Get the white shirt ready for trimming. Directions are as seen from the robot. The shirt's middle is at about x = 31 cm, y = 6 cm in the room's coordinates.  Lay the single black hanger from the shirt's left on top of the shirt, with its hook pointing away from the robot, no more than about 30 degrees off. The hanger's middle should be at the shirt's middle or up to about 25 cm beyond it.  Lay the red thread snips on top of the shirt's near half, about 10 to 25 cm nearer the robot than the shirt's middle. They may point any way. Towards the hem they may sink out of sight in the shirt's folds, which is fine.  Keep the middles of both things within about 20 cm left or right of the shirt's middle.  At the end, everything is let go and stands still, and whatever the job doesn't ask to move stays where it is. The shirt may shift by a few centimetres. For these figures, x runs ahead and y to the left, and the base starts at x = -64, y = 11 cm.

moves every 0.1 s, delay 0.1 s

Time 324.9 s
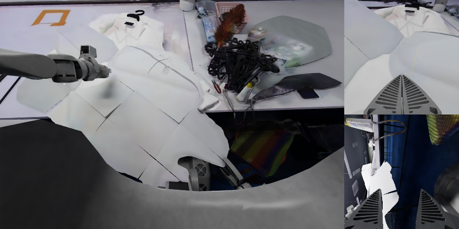C559 R562683286460528587512596474095e572579197 L414636403500569572600501499000e388508297 E500560

R495498509 L500503498
R495498510 L500503498
R494498510 L500503498
R494498510 L500503498
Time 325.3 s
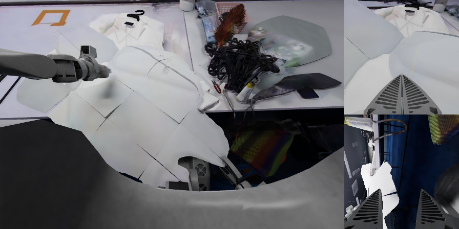C559 R561683288460529587512596474095e572580197 L414636403500569572600501499000e389508297 E500560

R494498508 L500502498
R495498509 L500502498
R494498509 L500502498
R494498510 L500502498
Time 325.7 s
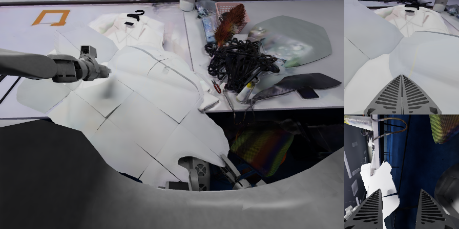C559 R560684290460529587512596474095e571580197 L414636403500569572600501499000e389508297 E500560

R494498509 L500502498
R494498509 L500502498
R494498508 L500502498
R496498506 L500502498
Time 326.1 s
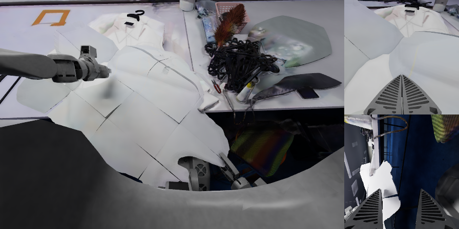C559 R559684292460529587512596474095e571580198 L414636403500569572600501499000e389508297 E500560

R497498505 L500502498
R497498504 L500502498
R497498504 L500502498
R497498504 L500502498
R498498503 L500502498
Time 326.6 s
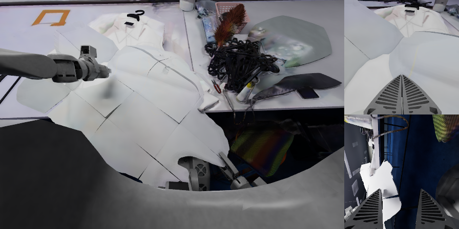C559 R559684293460528587512596475095e571581198 L414636403500569572600501499000e389508297 E500560

R498499502 L500503498
L500503498
L500502498
L500502498
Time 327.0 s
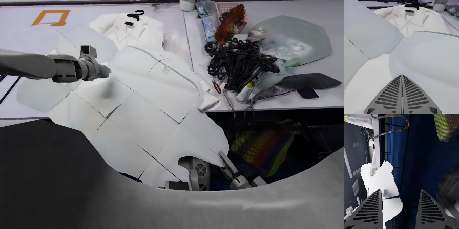C559 R558683294460528587512596475095e571581198 L414636403500569572600501499000e389508297 E500560

L500502498
R500498500 L500502498
R500495500 L500502498
R501494498 L500502498
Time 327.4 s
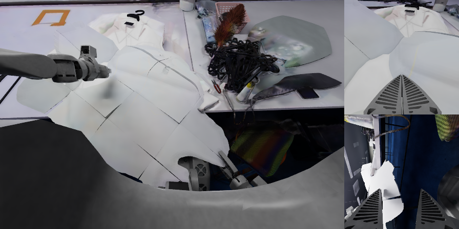C559 R558682295460527587512596476095e571581198 L414636403500569572600501499000e389508297 E500560

R502498493 L500502498
R503499490499500500494 L500502498
R503498491500500500494 L500502498
R504496491500500500495 L500502498
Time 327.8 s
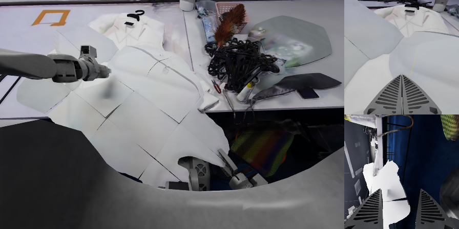C559 R557680296459525588511597477091e571580197 L414636403500569572600501499000e389508297 E500560

R504497491 L500502498
R504497491 L500502498
R504498490499500500495 L500502498
R504498489499500500495 L500502498
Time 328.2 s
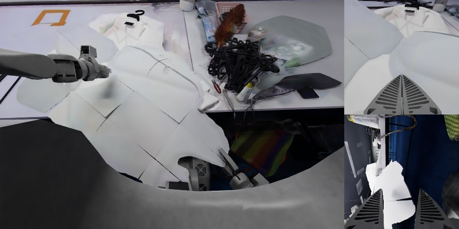C559 R557678296459524588511597478087e571579196 L414636403500569572600501499000e389508297 E500560

R505497490 L500502498
R505496490500500500500 L500502498
R504496490 L500502498
R504498490 L500502498
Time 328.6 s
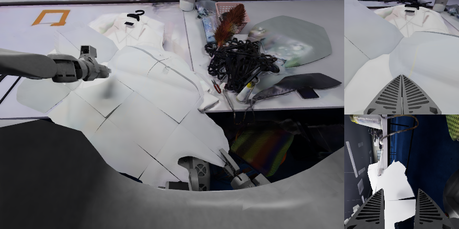C559 R558676296459523588510597480084e571579195 L414636403500569572600501499000e389508297 E500560

R505498490499500500494 L500502498
R505498490499500500494 L500502498
R505496491 L500503498
R504496491500501500500 L500503498
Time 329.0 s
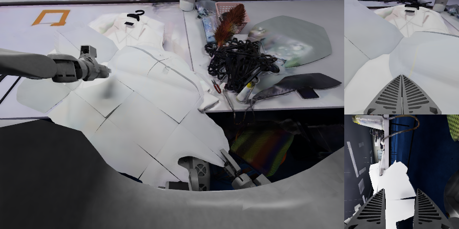C559 R558674295458522588510598480078e572578195 L414636403500569572600501499000e389508297 E500560

R504497490 L500502498
R505498490 L500502498
R505497491500500500495 L500502498
R505497491500500500495 L500502498
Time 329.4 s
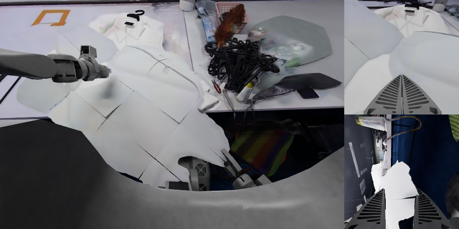C559 R558672295459521589509598481077e572577193 L414636403500569572600501499000e389508297 E500560

R505497491 L500502498
R505496491 L500502498
R504496490500500500500 L500502498
R504498490 L500502498
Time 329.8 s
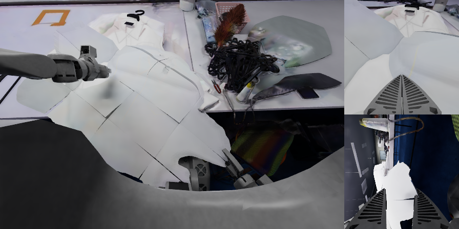C559 R559670295458519589508598483073e572576193 L414636403500569572600501499000e389508297 E500560

R504498491499500500495 L500502498
R504497491499500500495 L500502498
R504497491 L500502498
R504497491 L500502498
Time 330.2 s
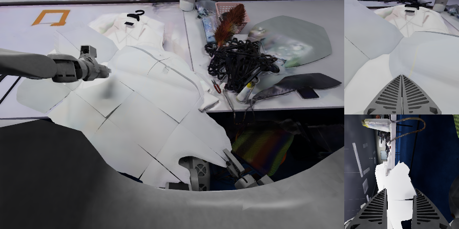C559 R559668294458518589508598484068e573576192 L414636403500569572600501499000e389508297 E500560

R504496491500500500500 L500502498
R504498491 L500502498
R504498491499500500495 L500503498
R504497491499500500495 L500503498
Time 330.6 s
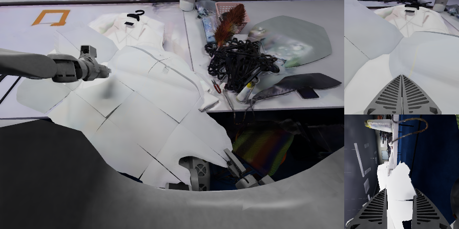C559 R560666294458517589507599485067e573575191 L414636403500569572600501499000e389508297 E500560

R505496491 L500502498
R505496491500501500500 L500502498
R504496491 L500502498
R504498491e506493495 L500502498
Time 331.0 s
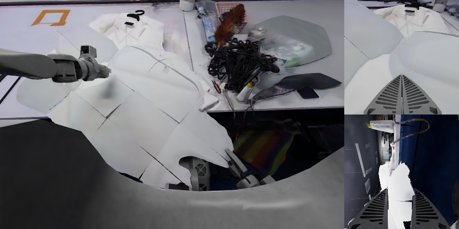C559 R560664294458515589506599486063e574574191 L414636403500569572600501499000e389508297 E500560

R504498491500500499495e507493495 L500502498
R502498491500499499495 L500502498
R503496491 L500502498
R503496490 L500502498
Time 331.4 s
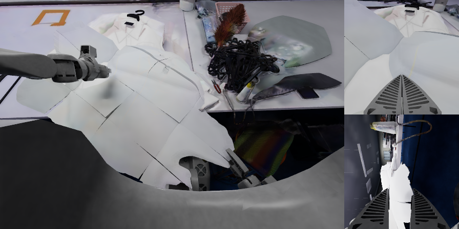C559 R561662294458514590507599487058e575573190 L414636403500569572600501499000e389508297 E500560

R503496491 L500502498
R503498492499500500500 L500502498
R503501492 L500502498
R503501492 L500502498
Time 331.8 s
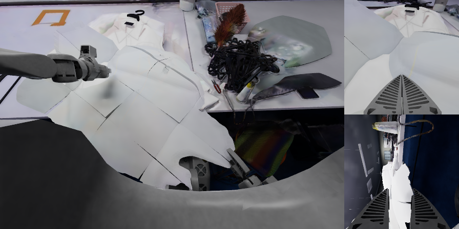C559 R561660293458513590506599488058e575572189 L414636403500569572600501499000e389508297 E500560

R503502492 L500503498
R503502492 L500503498
R503502492 L500502498
R502502494 L500502498
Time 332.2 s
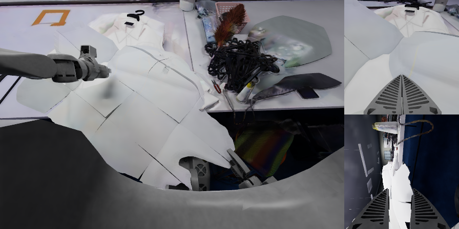C559 R561660293458514590506599488058e576572189 L414636403500569572600501499000e389508297 E500560

R501501496 L500502498
R501501498 L500502498
L500502498
L500502498
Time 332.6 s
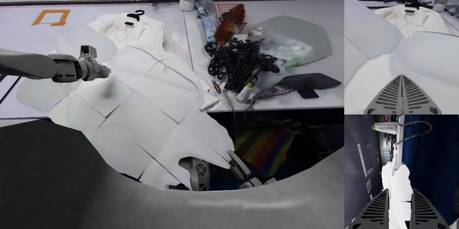C559 R561660291458514590506599487058e576571188 L414636403500569572600501499000e389508297 E500560

L500502498
L500502498
R500498500 L500502498
R499495500 L500502498
R499494501 L500502498
R499495501 L500502498
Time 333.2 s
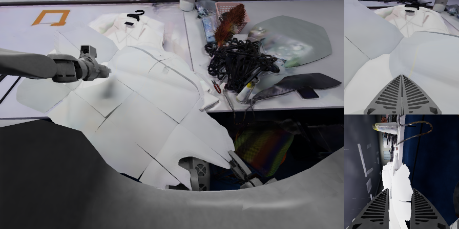C559 R561659291458514590506599487058e576570187 L414636403500569572600501499000e389508297 E500560

R499496500 L500502498
R498496500500500500494 L500502498
R498495501500500500494 L500502498
R499495501 L500502498
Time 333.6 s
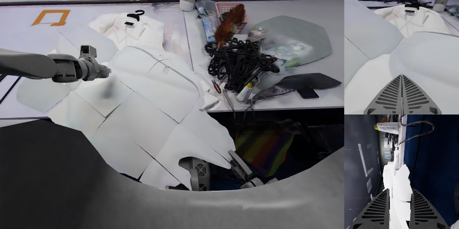C559 R561657291458514590506599487054e576569186 L414636403500569572600501499000e389508297 E500560

R499495501 L500502498
R499495501 L500502498
R498494501 L500502498
R498495500 L500502498
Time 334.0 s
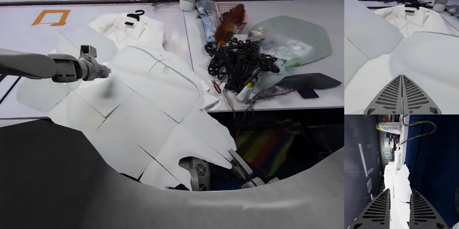C559 R561655291458514590507599488052e576567185 L414636403500569572600501499000e388508297 E500560

R498496500500500500495 L500502497
R499495501500501500495 L500502497
R499495501 L500502498
R499495501 L500503498
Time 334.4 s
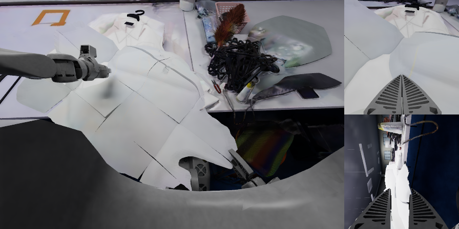C559 R560653291458514590506599488047e576566183 L414636403500569572600501499000e388508297 E500560

R499495501 L500503498
R499494501 L500503498
R499494501 L500502498
R499496501 L500502498
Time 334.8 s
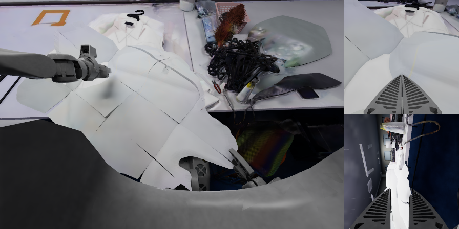C559 R560651291458514590506599488047e576564182 L414636403500569572600501499000e388508297 E500560

R499496501 L500502498
R499495501 L500502498
R499495501 L500502498
R499495501 L500502498
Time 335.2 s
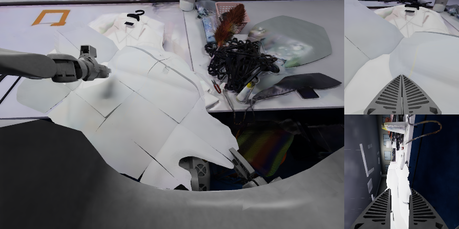C559 R559649291458514590506599488047e576562181 L414636403500569572600501499000e388508297 E500560

R499494501 L500502498
R499494501 L500502498
R499495501 L500502498
R499495501 L500502498
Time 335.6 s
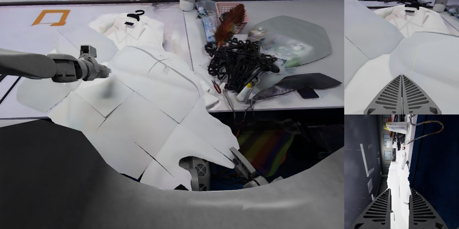C559 R559646291459514590507599488047e576560179 L414636403500569572600501499000e388508297 E500560

R499495501499500500494 L500503498
R499495501499500500494 L500503498
R498494501500500501494 L500502498
R498494500 L500502499
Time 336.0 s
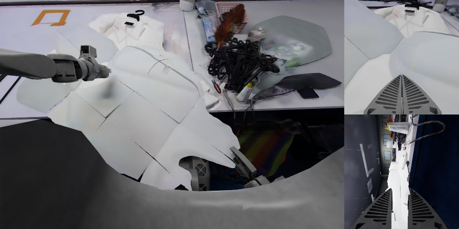C559 R559644292459514590507599487041e576559178 L414636403500569572600501499000e388508297 E500560

R498494501 L500502499
R498494501 L500502499
R498494501 L499502499
R499495501 L499502498
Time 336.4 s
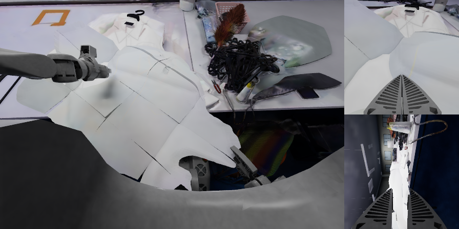C559 R559642292458514590506599488039e576557177 L414636403500569572600501499000e388508297 E500560

R499495501499500500495 L499502498
R498495500499500500495 L499502499
R498494500 L500502499
R499494501 L500502499
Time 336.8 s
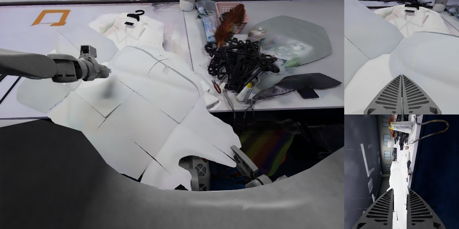C559 R558640292458514590506599487034e576555176 L414636403500569572600501499000e388508297 E500560

R499494501 L500502499
R498495500 L499502498
R498495500 L499502498
R499496501 L499502499
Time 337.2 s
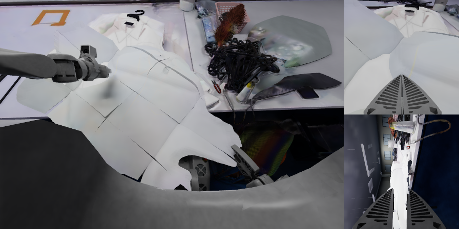C559 R558637292458514590506599487034e576553175 L414636403500569572600501499000e388508297 E500560

R499496501 L500502499
R498495501 L500502499
R498494501 L499502499
R499494501 L499502498
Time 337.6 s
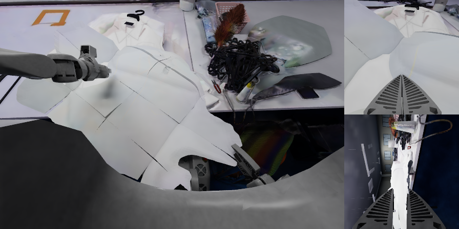C559 R558635292458514590506599487034e576552174 L414636403500569572600501499000e388508297 E500560

R499495501 L499502498
R498495500 L499502499
R498495500500500500495 L500502499
R499495501500500500495 L500502499
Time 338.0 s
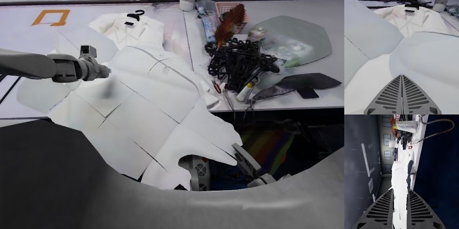C559 R557633292458514590506599487033e576550174 L414636403500569572600501499000e388508297 E500560

R499495501 L499502499
R499497501 L499502499
L499502498
L499502498
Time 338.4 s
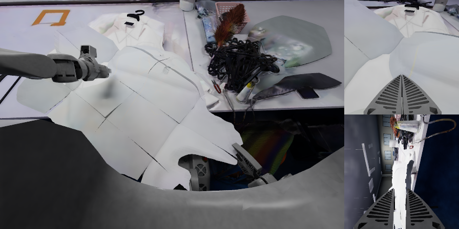C559 R557632292458514590506599488029e576549173 L414636403500569572600501499000e388508297 E500560

L499502499
L500502499
L500502499
L499502499
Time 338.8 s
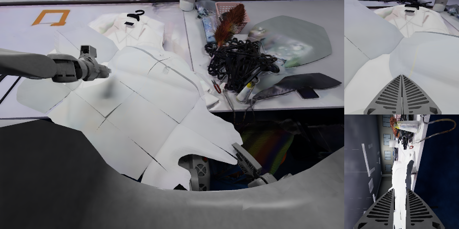C559 R557632292458514590506599487029e576549173 L414636403500569572600501499000e388508297 E500560

L499502499
L499502499
L499502498
R500502500500500500495 L499502499
R500504500500500500495 L499501499
R500505500500500500492 L500501499
R499505502501500500492 L499502499
